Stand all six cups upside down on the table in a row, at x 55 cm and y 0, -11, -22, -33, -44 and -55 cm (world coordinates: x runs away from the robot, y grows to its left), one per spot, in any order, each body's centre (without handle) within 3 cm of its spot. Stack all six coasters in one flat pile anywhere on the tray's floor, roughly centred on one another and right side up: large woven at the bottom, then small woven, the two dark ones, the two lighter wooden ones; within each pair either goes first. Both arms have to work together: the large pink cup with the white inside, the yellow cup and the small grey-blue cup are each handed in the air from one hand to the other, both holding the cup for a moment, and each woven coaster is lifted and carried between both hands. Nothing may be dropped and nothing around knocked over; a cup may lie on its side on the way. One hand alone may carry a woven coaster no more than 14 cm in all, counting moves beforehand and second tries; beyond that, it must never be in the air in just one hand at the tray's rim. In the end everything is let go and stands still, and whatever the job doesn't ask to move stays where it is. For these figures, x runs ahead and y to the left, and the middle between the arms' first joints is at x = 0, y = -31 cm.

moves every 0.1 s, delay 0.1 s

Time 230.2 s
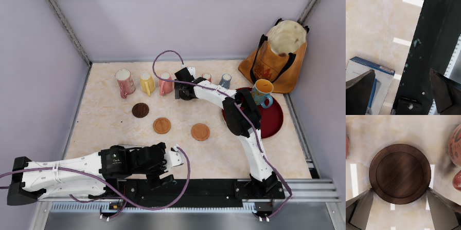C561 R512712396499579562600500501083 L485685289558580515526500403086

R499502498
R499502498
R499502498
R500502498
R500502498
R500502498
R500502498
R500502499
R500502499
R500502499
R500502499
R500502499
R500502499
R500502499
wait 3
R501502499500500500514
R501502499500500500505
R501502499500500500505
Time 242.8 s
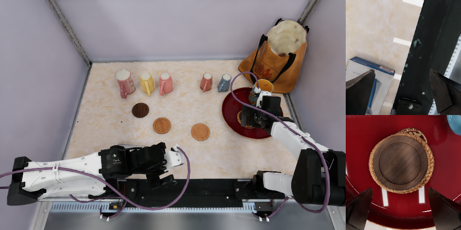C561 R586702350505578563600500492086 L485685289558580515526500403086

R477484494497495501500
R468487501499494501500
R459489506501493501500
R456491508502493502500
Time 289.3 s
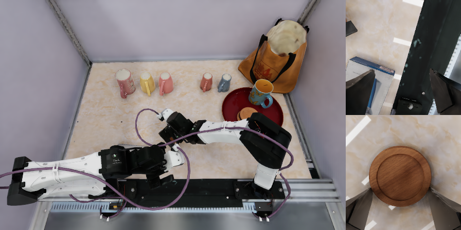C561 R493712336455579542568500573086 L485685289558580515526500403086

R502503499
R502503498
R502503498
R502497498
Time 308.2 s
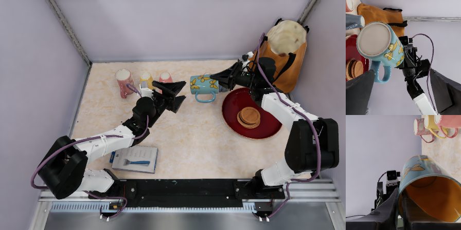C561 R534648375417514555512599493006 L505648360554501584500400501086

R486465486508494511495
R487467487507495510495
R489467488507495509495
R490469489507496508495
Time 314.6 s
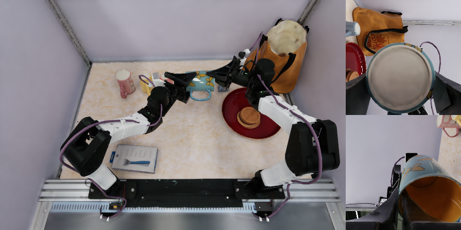C561 R528638371413500550500600500006 L516649372554500584499400500084

hold
R500500500500500500517
R500500500500500500517
R500500500500500500515
L501496500
L501496500
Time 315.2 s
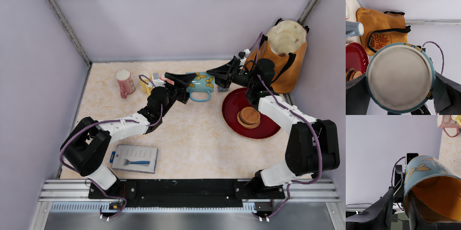C561 R528638371413500550499600499022 L515650372554501584502400501084

L501496500
L501496500
L501496500
L501496500
R506501500 L501496500
R512500500 L501496500
R523501499 L496497501
R535501500 L490497502500499499490
R542501501 L487500507501498503490
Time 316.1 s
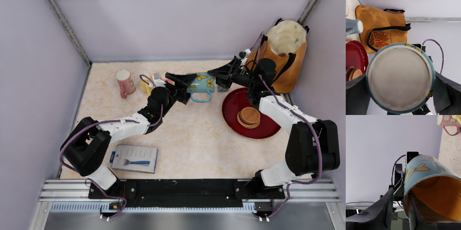C561 R530638371413500549499600499022 L516650371556501583501400501084

R544502500500502499500 L484502511501497506490
R533504496501501496540 L483507517502496511490
R524507492500499493540 L484510523503496515490
R511515482499496488540 L488500528507497516490
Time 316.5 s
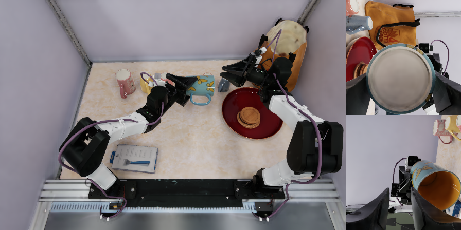C561 R544637374416499555501600503047 L515656371559510580513401504084

R506523475497494485527 L493490532511499516490
R508533471496495480522 L496483538513500517490
R511540469495495476510 L496480540514500517490
R514545467494496474500 L496481541514500518490
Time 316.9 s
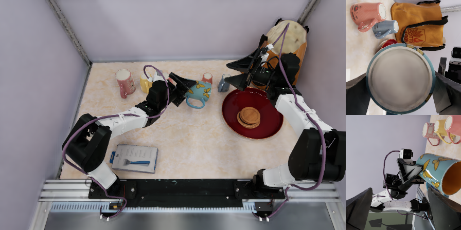C561 R547638371417508555515598509086 L514665375558525577536407502084

R514548465493496472500 L496484541514500519490
R515552462493497472500 L496487541514500520490
R516552461493497471500 L495489541514500521490
R517551459493497471500 L495489542514500521490
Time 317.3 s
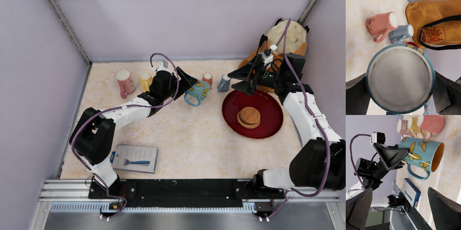C561 R551644367421525556538592511086 L514668381557533575555417495084

R517547460493498471500 L494489543514499522490
R517544460494498471500 L494489544514499522490
R517543459495498471500 L492489545514498522490
R517545459494497471500 L491490546515498522490
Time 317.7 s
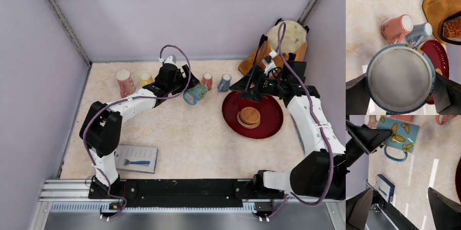C561 R558654360435548559566575512086 L515674388553545572575436485084

R517549458493497472500 L490491547515497523490
R515555456490497472500 L489492548515497523490
R514558455489498472500 L488491548515497524490
R515556455490498472500 L489490546515497523490
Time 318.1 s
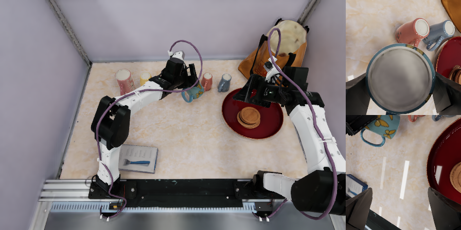C561 R563658355450559564582555514086 L516678395547553571586455476084

R516554456491498472500 L489490544514497522490
R517552458490499473500 L489489541514496520490
R517551460490499473500 L488489539514495518490
R516549463489499476500 L489493535513495515490
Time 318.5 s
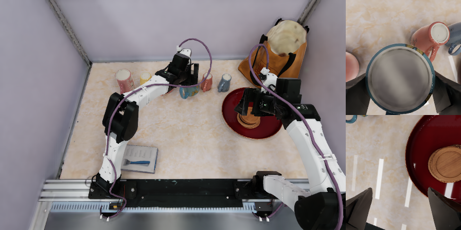C561 R567667346471569566595528513086 L515684403537560571593480468084

R516547464489499478500 L490496533513495513490
R515543468489499482500 L493498530512494508490
R512539470489499485500 L495498527512493505490
R508535474489498489500 L496491525512493501490
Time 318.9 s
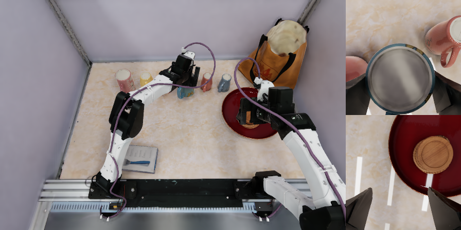C561 R571672342485572567599510512086 L513691406530564571593495465084

R505533476489498491500 L497486525513492499490
R504532477489497492500 L496489525512492498490
R502531478489497494500 L496492524511492497490
R501529479489497496500 L495495523510492497490
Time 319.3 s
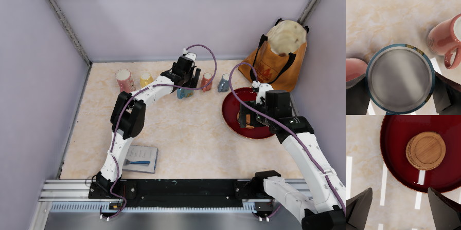C561 R573674340492573568599502510086 L513692407529563572593498464084

R500528480489497497500 L495495521510492497490
R500527480489496498500 L494497520509492497490
R499527480489496498500 L494499519508492498490
R499527480489496498500 L493501518507492498490
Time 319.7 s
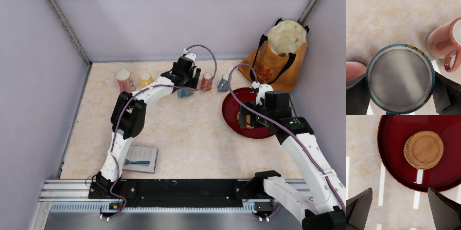C561 R573675340493573568600501510086 L514692408530561574593498464084

R498524482489497499500 L493503517507491498490
R498517486492497499500 L493504517507491498490
R498509491494498500500 L492505517506491498490
R499506495496499500500 L492505516505492499490
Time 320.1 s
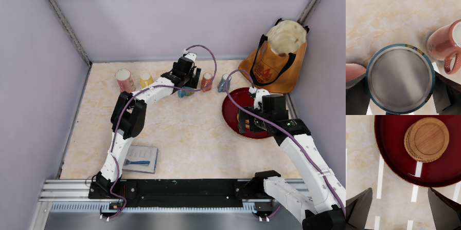C561 R573680336493578562599499512086 L514692409530559575593498464084

R499503497 L492505515505492499490
L492505515505492499490
L492505515505492499490
R499499501 L492505515505492499490
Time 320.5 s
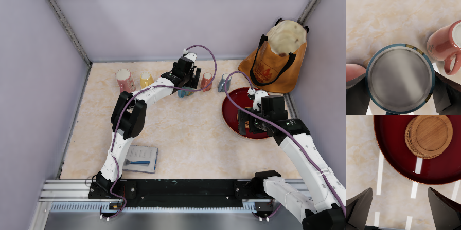C561 R573681334493580559599499513086 L514692409530558575593498464084

R499499502 L492505513504492499490
R499499502 L493505509502494500490
R500498502 L494505505501495500490
R500498502 L494505502499497500490
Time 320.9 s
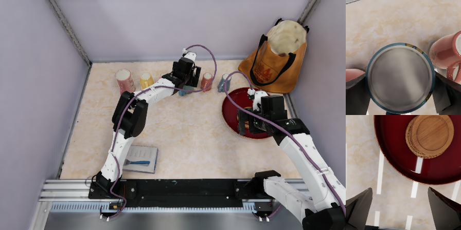C561 R573682334493580559599500513086 L514692412528554579595499467084

R500497502 L495506500
R500497502 L496506499
R500497502 L496506498
R500498501 L496505498
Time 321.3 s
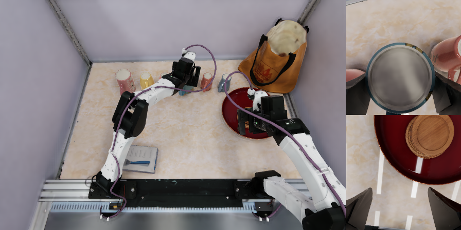C561 R573682334493581559599500513086 L514692413527553580595498469084

R500497502 L496506498
R500498502 L497505498
R500498502 L497505498
R500498501 L497505498
R500498501 L497505498
R500498501 L497505498
R500498501 L497505498
R500498501 L497505498
R500498501 L497505498
R500498501 L497505498
R500498501 L497505498
R500498501 L497505498
R500498501 L498504498498500501514
R500498501 L499503498
R500499501 L499503498
L501498499
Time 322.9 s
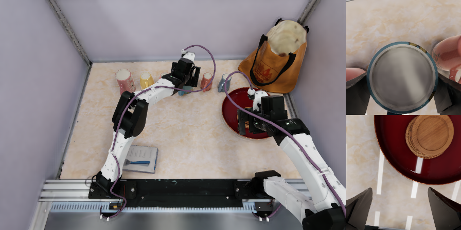C561 R573682334493580559599500513086 L513694412526555579595498470086

L504493500
L505490500
L504486497503501501500
L503481493503501500500
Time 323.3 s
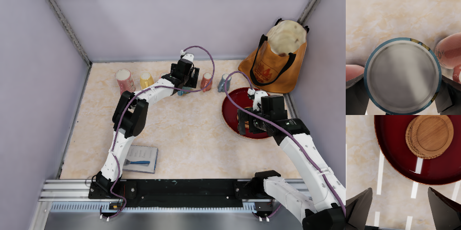C561 R573682335493580559599500513086 L512696412525557578596498471086

L500471485503501500500
L498458478504501500500
L498435476506501499500
L503427485509501497500
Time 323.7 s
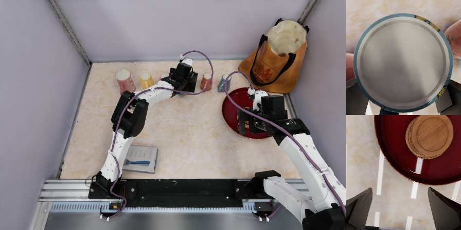C561 R573681335493580560599500513086 L509701407522563574596500472087

L505417488511502495500
L500430482509502495500
L493443473505502497500
L485454466503501498500
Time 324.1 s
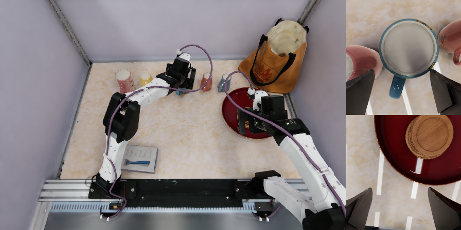C561 R573681335493580560599500513086 L505689403522561576596500473087

L481459466503500497500
L481463470504500496500
L480465471504500496500
L479466473504500496500
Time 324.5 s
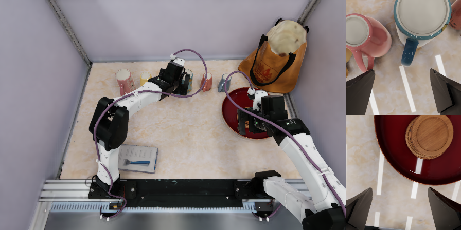C561 R573681335493580560599500513086 L497687392519566573596502473087

L476467472504499495500
L484467480505500495500
L485467480505500494500
L485470479504501495500
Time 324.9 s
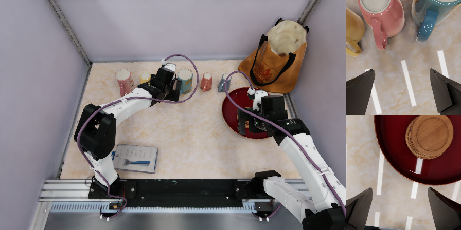C561 R573681335493580560599500513086 L487686383516568571597502476087

L479475472502500495500
L485473479503501495500
L485472479504501495500
L484475477503501495500
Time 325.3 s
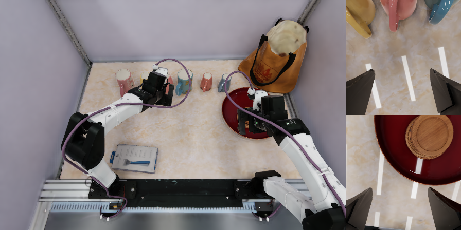C561 R573681335493580560599500513086 L478685375514571569598502478087

L478480471502501496500
L484478477502501496500
L484477478503501496500
L484480477502502497500
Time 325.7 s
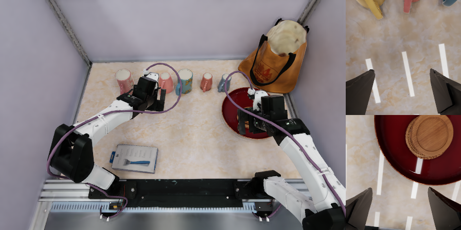C561 R573681335493580560599500513086 L470684367512573568598501481087

L477485471501501498500
L483484477501502498500
L483483477502502498500
L482485476501503498500
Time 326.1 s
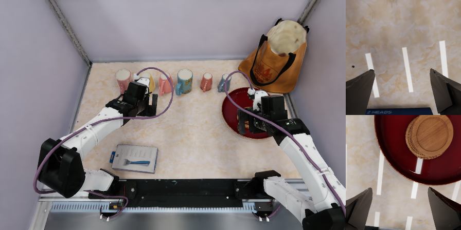C561 R573681335493580560599500513086 L461684359510575566599501484087

L476488470500503499500
L482486477501504499500
L483486477502504499500
L483489476501505500500
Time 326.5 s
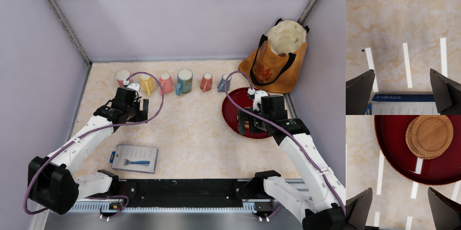C561 R573681335493580560599500513086 L452683351508577563599500487087

L481492474500504500500
L481490476500504500500
L486489480501505500500
L489491482501506500500
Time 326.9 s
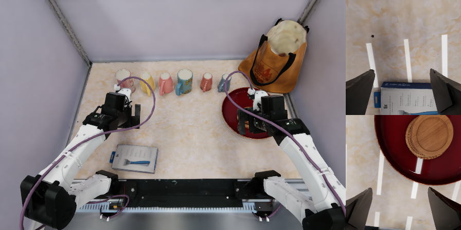C561 R573681335493580560599500513086 L445683344506579561599500490087

L494492486501506500500
L496491489502506499500
L498491492502506499500
L499491494503506499500
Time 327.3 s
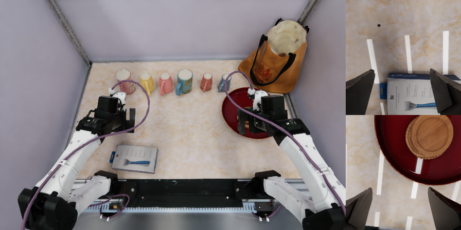C561 R573681335493580560599500513086 L440683339505581559600500490087

L500491495503506499500
L500491496504506499500
L500490496504506500500
L500490496504506500500
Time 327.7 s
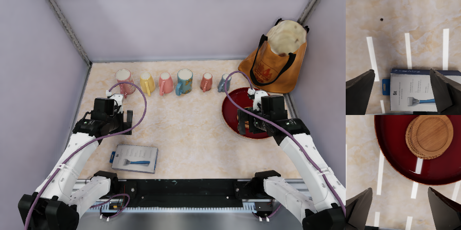C561 R573681335493580560599500513086 L438684337506582557600500490087

L502489498504506500500
L504490500504505499500
L505491501505505499500
L506490503505505499500
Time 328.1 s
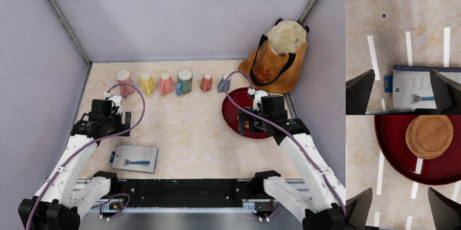C561 R573681335493580560599500513086 L436684335505582556600500490087

L506490503505505499500
L506489504505505499500
L506489504505505499500
L505490504505504499500
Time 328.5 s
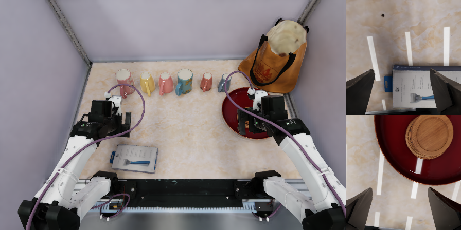C561 R573681335493580560599500513086 L436683334507582557599500488087

L504493505504502499500
L502494505
L502496505
L501496504
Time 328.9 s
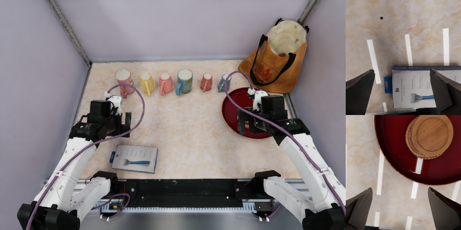C561 R573681335493580560599500513086 L437682335508581559599500486087

L501497504
L501497503
L500497502
L500498501
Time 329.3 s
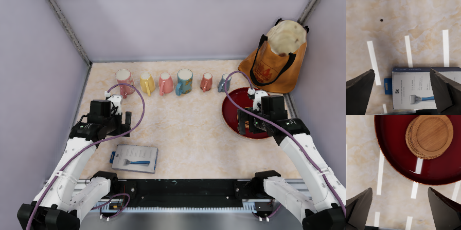C561 R573681335493580560599500513086 L437682335509580560599500486087

L500498501
hold
hold
hold
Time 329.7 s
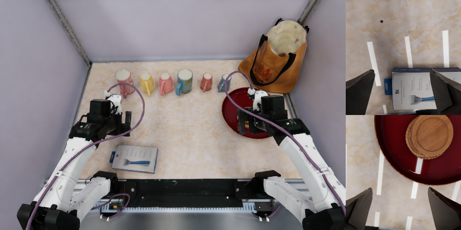C561 R573681335493580560599500513086 L437681336509579560599500486087

hold
hold
hold
hold
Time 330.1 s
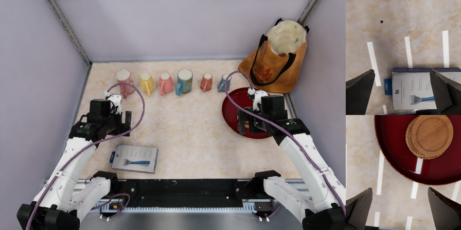C561 R573681335493580560599500513086 L437681336509579560599500486087

hold
hold
hold
hold
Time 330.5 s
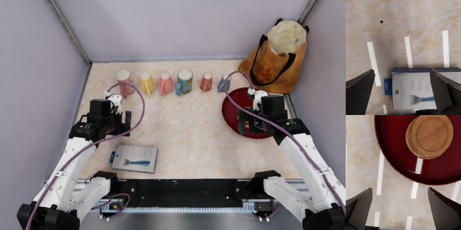C561 R573681335493580560599500513086 L437681336509579560599500486087

hold
hold
hold
hold
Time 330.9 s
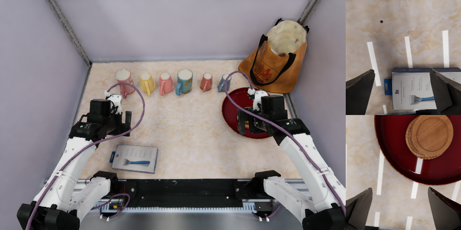C561 R573681335493580560599500513086 L437681336509579560599500486087

done
